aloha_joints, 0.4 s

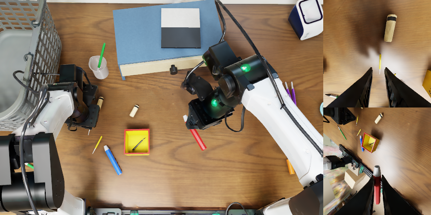R joints 25 96 85 -77 -30 -1, 237 -38 195, -19 46 -87, 44 -75 -50, 14. L joints 4 99 56 -44 1 12, 291 270 38, 4 0 -100, -14 -99 -1, 26. Camera 33 39 898, 33 0 -94, 0 -100 0
[0.065, 1.732, 0.977, -0.775, 0.012, 0.217, 0.27, 0.439, 1.669, 1.479, -1.340, -0.532, -0.025, 0.15]

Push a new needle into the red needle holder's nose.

[0.056, 1.791, 0.921, -0.712, 0.007, 0.217, 0.28, 0.439, 1.669, 1.479, -1.340, -0.532, -0.025, 0.00]
